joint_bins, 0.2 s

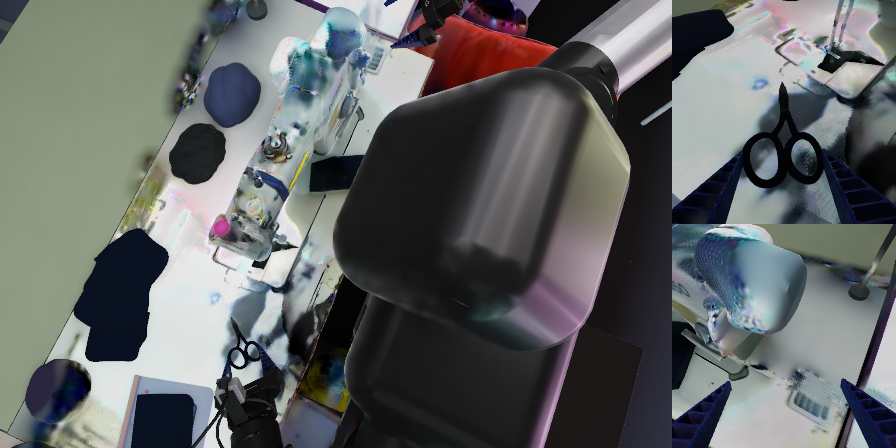R joints 65 -76 -37 -92 19 -50 -11, 246 -520 198, 71 38 -60, 49 -87 2, 103. L joints 29 88 -24 -122 41 -10 84, 258 268 82, 59 -55 -60, -69 -73 0, 73. Camera 133 57 899, 7 -16 -98, -92 -39 0

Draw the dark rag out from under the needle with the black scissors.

128 128 128 128 128 128 128 255 128 128 128 128 128 128 128 81
